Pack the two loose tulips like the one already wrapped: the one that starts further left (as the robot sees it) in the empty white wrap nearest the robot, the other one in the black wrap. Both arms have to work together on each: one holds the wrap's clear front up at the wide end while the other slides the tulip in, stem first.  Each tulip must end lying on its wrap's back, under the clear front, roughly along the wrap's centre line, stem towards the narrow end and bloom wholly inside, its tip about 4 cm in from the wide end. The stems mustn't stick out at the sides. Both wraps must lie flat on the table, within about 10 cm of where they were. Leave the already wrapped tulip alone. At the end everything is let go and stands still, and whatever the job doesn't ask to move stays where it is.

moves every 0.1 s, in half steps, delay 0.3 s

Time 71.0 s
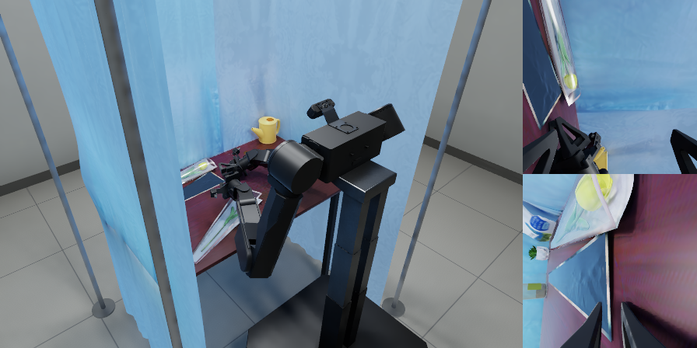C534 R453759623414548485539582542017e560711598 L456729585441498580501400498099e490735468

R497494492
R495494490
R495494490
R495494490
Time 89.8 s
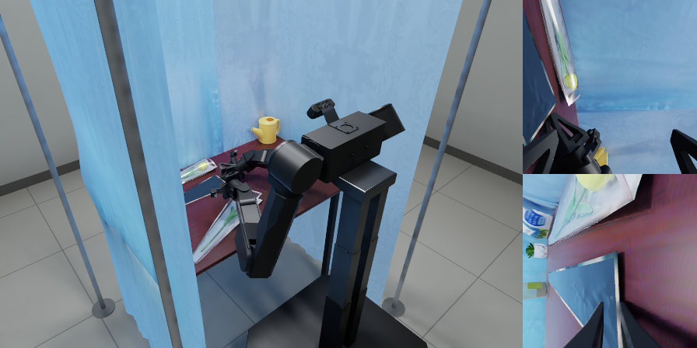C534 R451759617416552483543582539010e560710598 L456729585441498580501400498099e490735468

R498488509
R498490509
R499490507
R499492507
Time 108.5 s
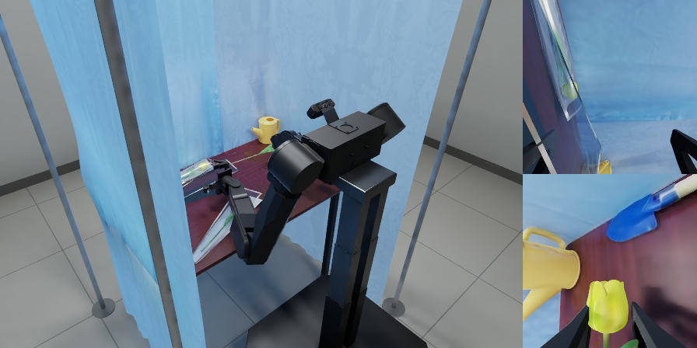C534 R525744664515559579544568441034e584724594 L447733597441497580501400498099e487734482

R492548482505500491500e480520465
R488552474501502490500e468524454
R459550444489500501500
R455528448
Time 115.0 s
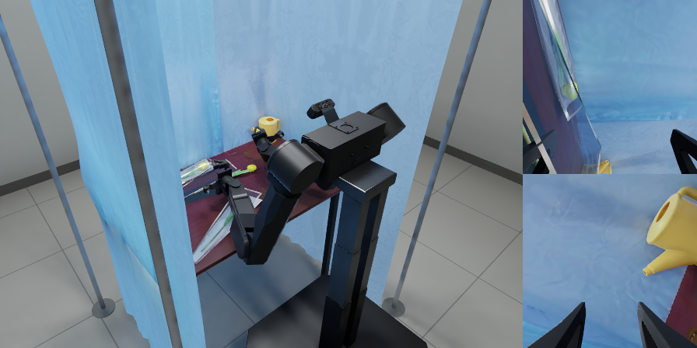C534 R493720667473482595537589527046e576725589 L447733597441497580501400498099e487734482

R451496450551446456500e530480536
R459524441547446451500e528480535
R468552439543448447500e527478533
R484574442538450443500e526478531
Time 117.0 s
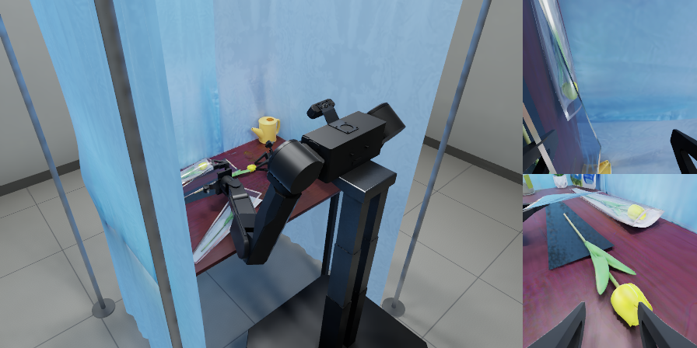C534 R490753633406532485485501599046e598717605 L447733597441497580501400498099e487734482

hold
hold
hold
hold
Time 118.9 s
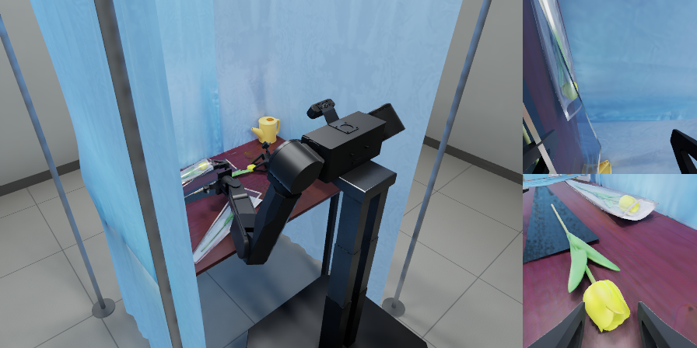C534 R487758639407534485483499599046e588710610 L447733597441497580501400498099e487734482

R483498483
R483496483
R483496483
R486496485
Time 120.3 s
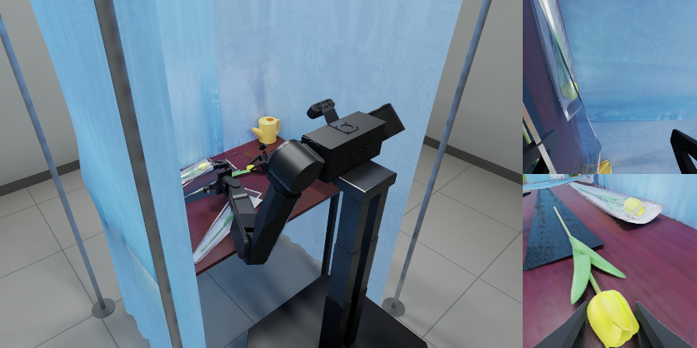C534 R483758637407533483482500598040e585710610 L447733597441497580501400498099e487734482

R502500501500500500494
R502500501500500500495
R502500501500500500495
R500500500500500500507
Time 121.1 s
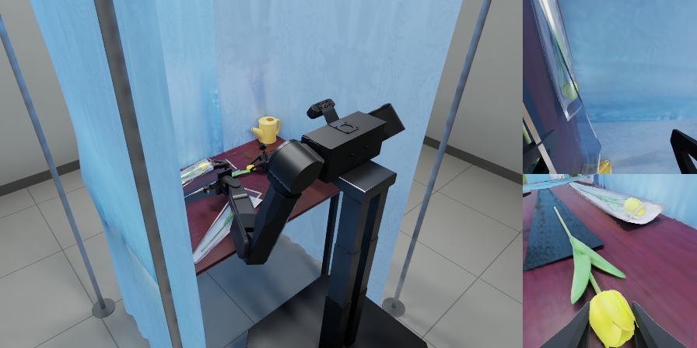C534 R483758637407533483482500598035e585710610 L447733597441497580501400498099e487734482

R500484500505500494500
R498480493505500497500
R499484486505500497500
R496498465
R492504451500500497500
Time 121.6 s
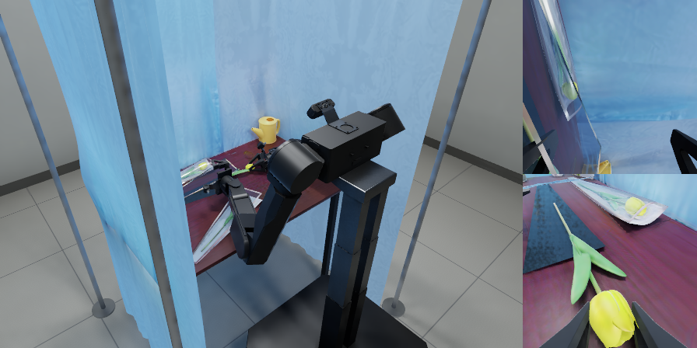C534 R481755637408536484482497598035e586711609 L447733597441497580501400498099e487734482

R473506445
R450504436
R453500447
R458504451
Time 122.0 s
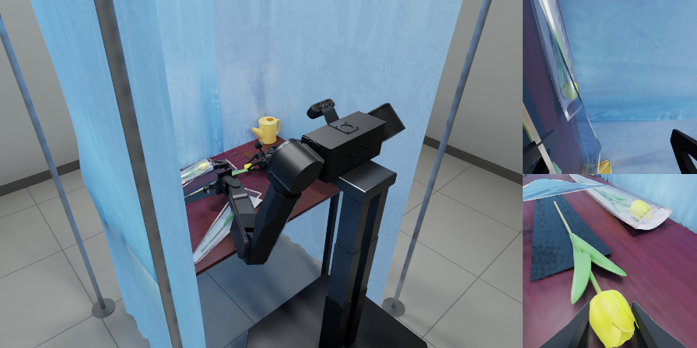C534 R480755632410540486483496598035e587714606 L447733597441497580501400498099e487734482

R463514463
R461516456
R475514465
R483512477
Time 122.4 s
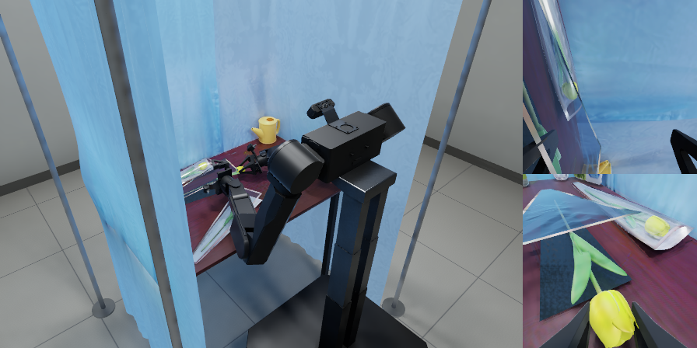C534 R471753625408538486483496598035e582716603 L447733597441497580501400498099e487734482

R486514488501500496500
R480510480
R479504479
R482500487
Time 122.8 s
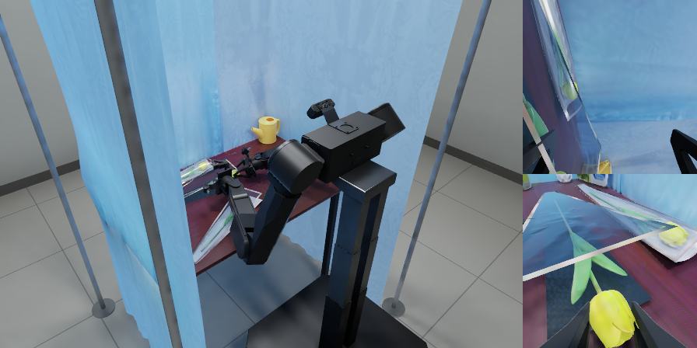C534 R465755619409538485482497598035e577717600 L447733597441497580501400498099e487734482

R487502491
R487504491
R486504488
R486502488
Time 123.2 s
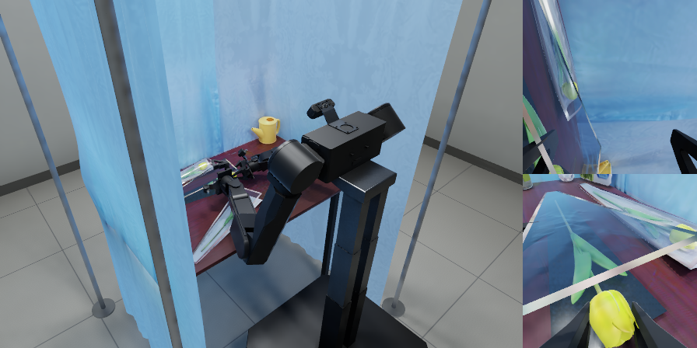C534 R462755616409538484482497598035e575717599 L447733597441497580501400498099e487734482

R491502492
R494502498
hold
hold
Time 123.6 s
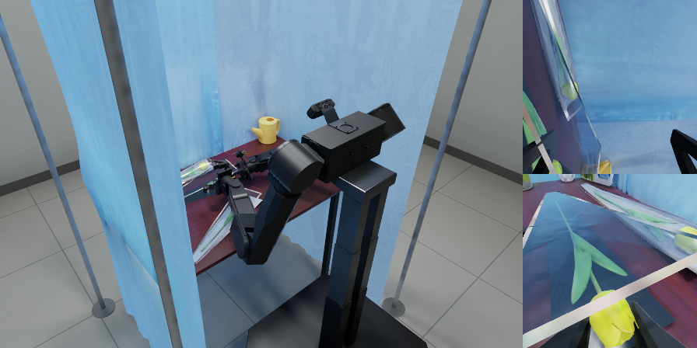C534 R459755614409538484482497598035e573717598 L447733597441497580501400498099e487734482

hold
hold
hold
hold
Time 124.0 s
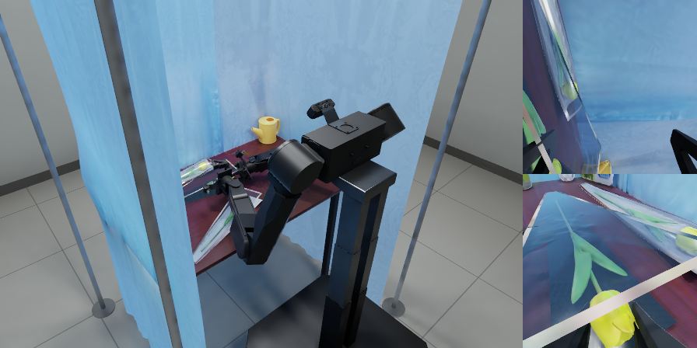C534 R459755614409539484482497598035e573717598 L447733597441497580501400498099e487734482

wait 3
R495504496501498498500
R492510491503494497500
R483508486
R480508486
R486506485
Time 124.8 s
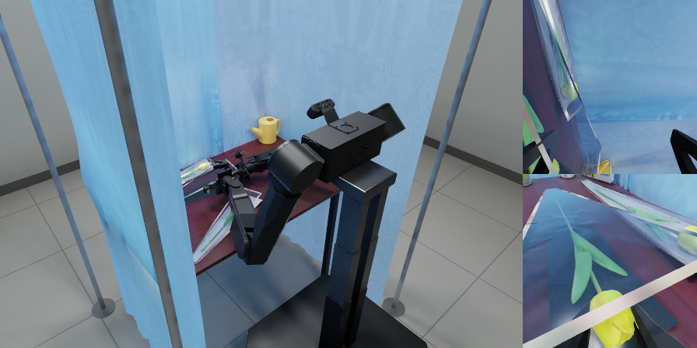C534 R459756614410540484481496598035e572717598 L447733597441497580501400498099e487734482

R491506489
R492506493
R491506492
R488502490
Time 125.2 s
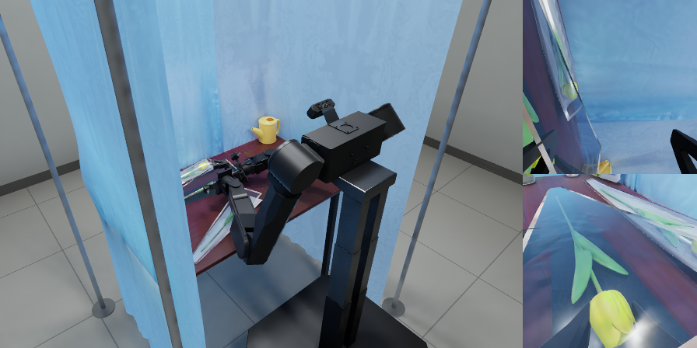C534 R455757611410540482479496598035e568715598 L447733597441497580501400498099e487734482

R491504492499500502500
R494506495
R498508499
R501504498
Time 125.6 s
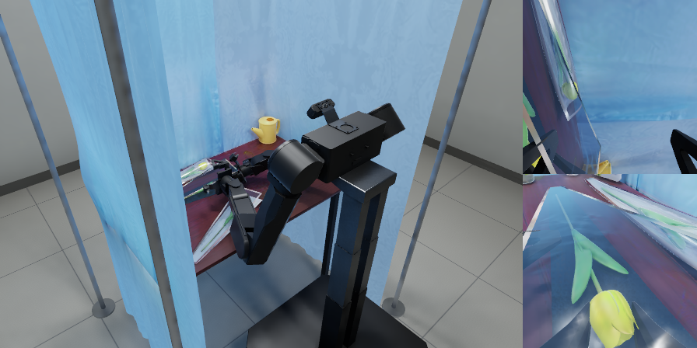C534 R453757609410540482479496598035e566715597 L447733597441497580501400498099e487734482

R500502500499500502514
R500500500499500502509
R503504500500500500505
hold
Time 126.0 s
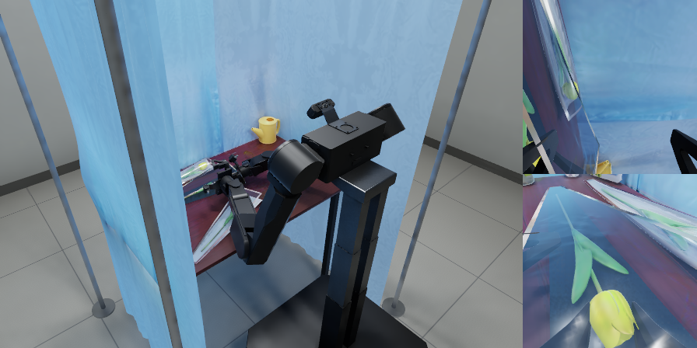C534 R453758609410539482479496598037e565714597 L447733597441498580501400498099e487734482

hold
hold
hold
hold
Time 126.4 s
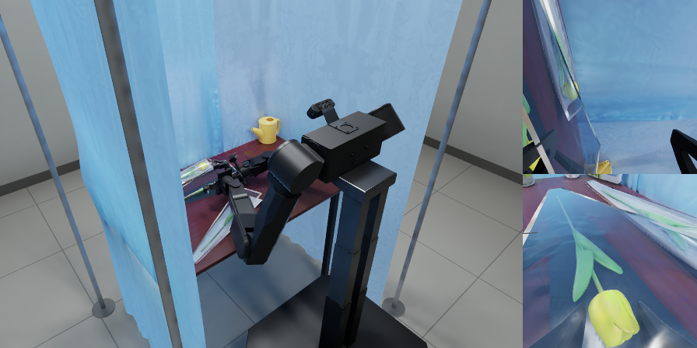C534 R453758609410539482479496598045e566715597 L447733597441498580501400498099e487734482

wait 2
R522500505500500500505
R542498510500500500505
R561500518500502500509
R576506534498504499506
R574490542
R569474549
R545476536
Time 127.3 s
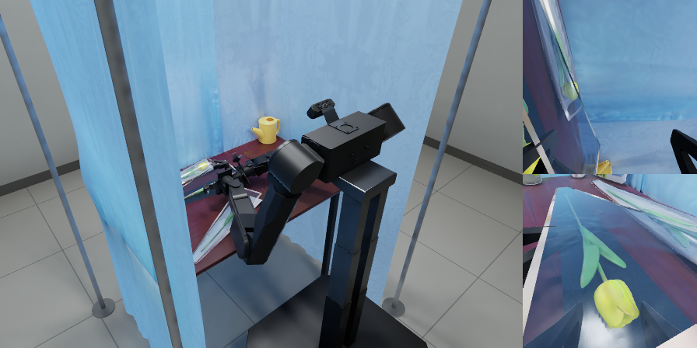C534 R458757609410540481478496597052e571718597 L447733597441498580501400498099e487734482

R533462529502504501517 L497504503492500493500
R527446515497502500517 L498510509483498486500
R526434519500502503510 L497496510485498487500
R522460524 L495478515488500487500
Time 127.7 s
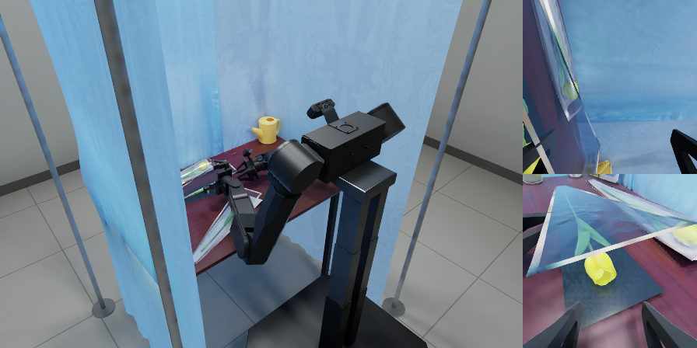C534 R468754615410540482478496598057e582719599 L447735597441500580500400500099e487734482

R517486514 L494484513482500484500
R513506506 L496490507482498484500
R512506508 L499488507488498487500
R513506509 L503488505489500488500
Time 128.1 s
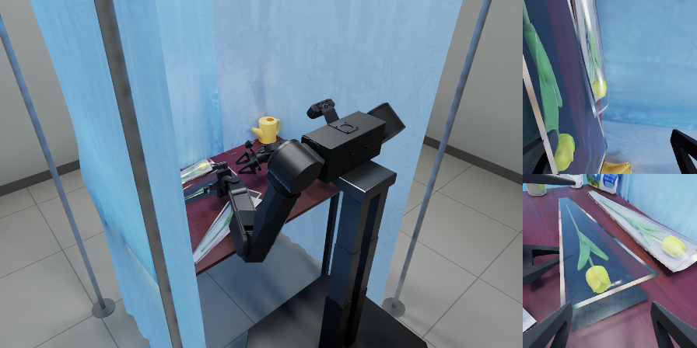C534 R470744616410539482478495598069e585720599 L447741598442522578488402518099e486733484

R513506509 L502490501488500490500
R511506509 L500486497489500491500e510502519
R506504505 L503482500491500489500e515504523
L507478498495498490500
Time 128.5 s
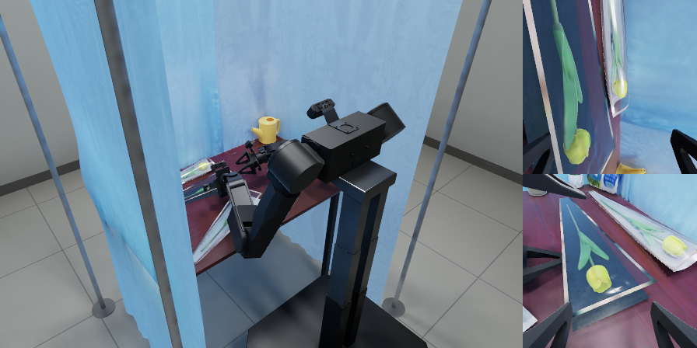C534 R471744616410539482478495598069e585720599 L447744598444539573477408532099e485733487

L510476495495500493500
L507466485
L511454484
L516440482506500502500e526512501
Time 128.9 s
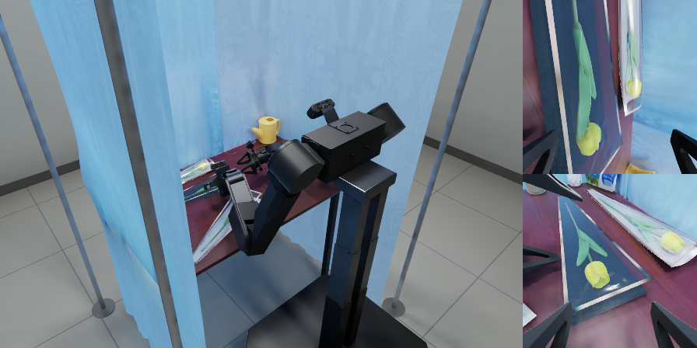C534 R472745617410540482479496598069e586720599 L449745595448552568469415542099e487733490

L520436477e530512505
L534442466515500505500
L542448454524502512500
L540474447516502511500
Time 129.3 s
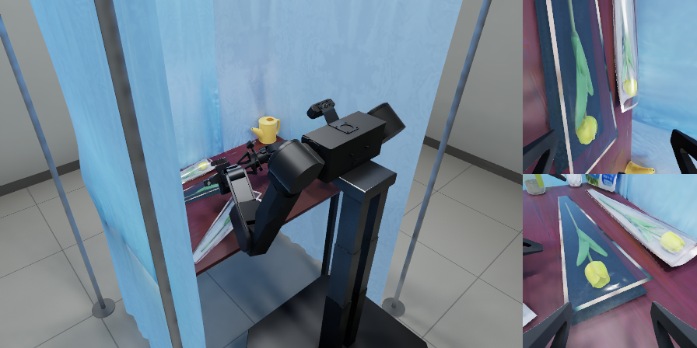C534 R472745617410540482479496598069e586720599 L451737591448553567469415543099e490735488

L537484442512500513500
L537472445517500517500
L545478441517502514500
L532494456508502509500e533506446
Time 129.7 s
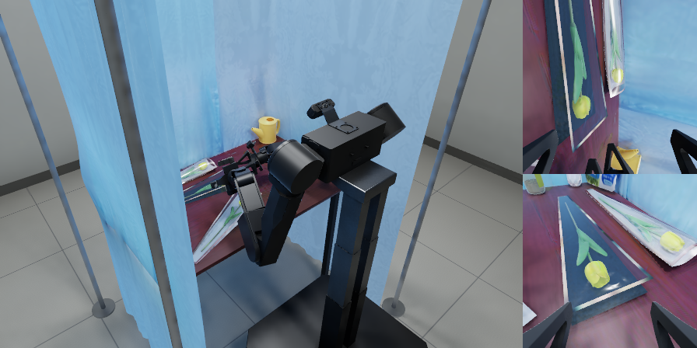C534 R472745617410540482479496598069e586720599 L459730583444539573475408531099e497738478

L523490467506502508500e529504459
L521480473510500506500
L522484469510500506500
L521492473506502505500
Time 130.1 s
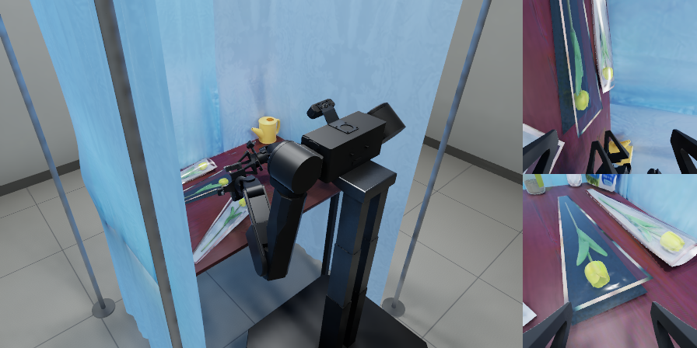C534 R472745617410540482479496598069e586720599 L465728575442529576483404523099e503739467

L515492479503502505500
L511490484505500507500
L511490484503500505500
L513496485502502504500
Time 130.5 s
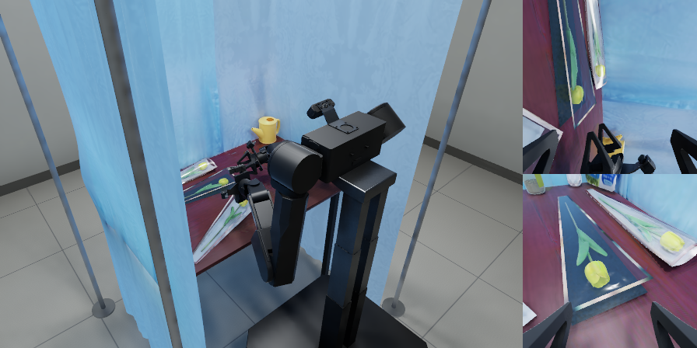C534 R472745617410540482479496598069e586720599 L468727571441524577485403518099e507739462

L510492485503502505500
L510494485505502504500
L508496488
L504498493
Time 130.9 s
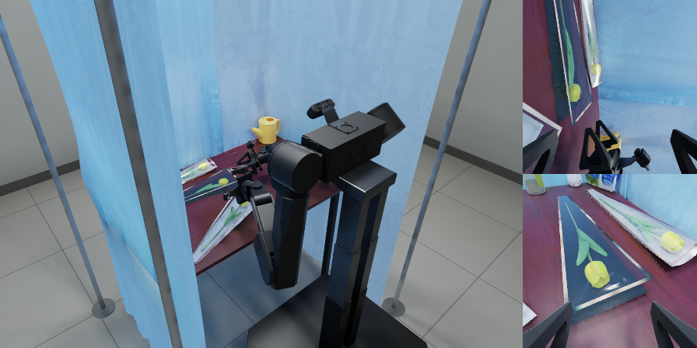C534 R472745617410540482479496598069e586720599 L470726568441520578487402515099e508739459

L501494496
L500494497
L500494497
hold
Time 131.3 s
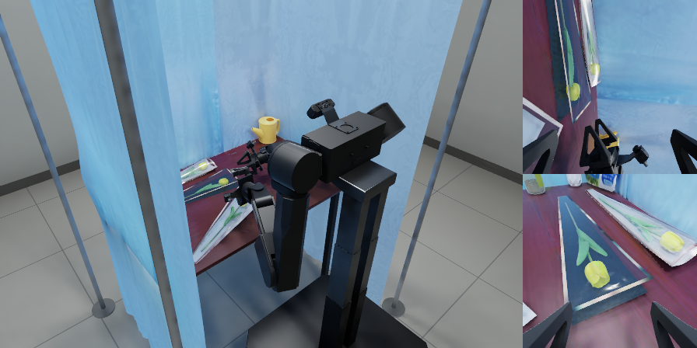C534 R472745617410540482479496598069e586720599 L471726567441518578488402513099e509739456

hold
hold
hold
hold
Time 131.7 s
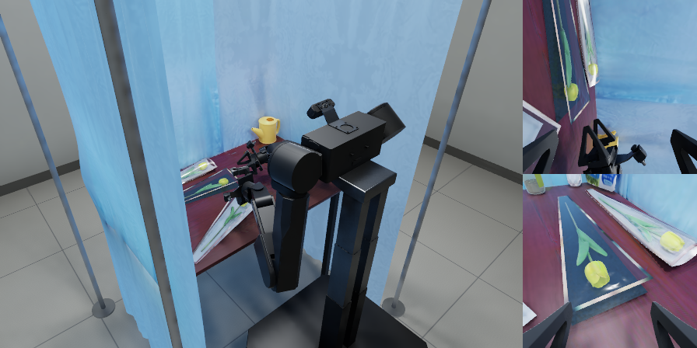C534 R472745617410540482479496598069e586720599 L471725567441517579489402513099e509738456

hold
hold
hold
hold
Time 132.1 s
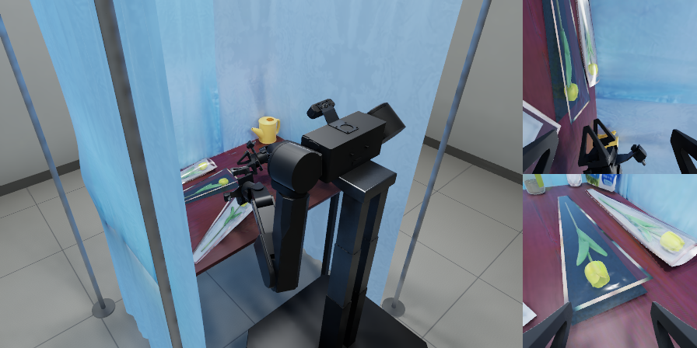C534 R472745617410540482479496598069e586720599 L471725567441517579489402513099e508738456

hold
hold
hold
hold
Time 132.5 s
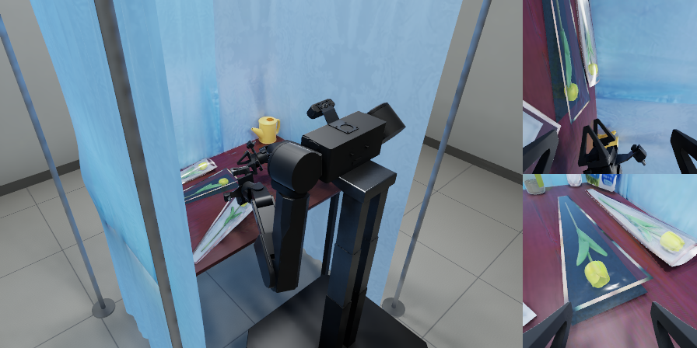C534 R472745617410540482479496598069e586720599 L471725566441517579489402513099e508738456

hold
hold
hold
hold
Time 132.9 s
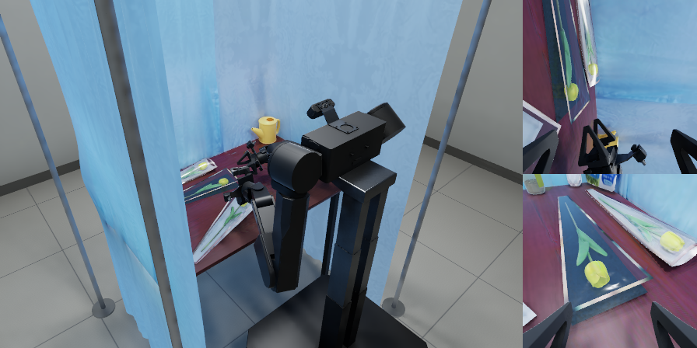C534 R472745617410540482479496598069e586720599 L471725566441517579489402513099e508738456

done
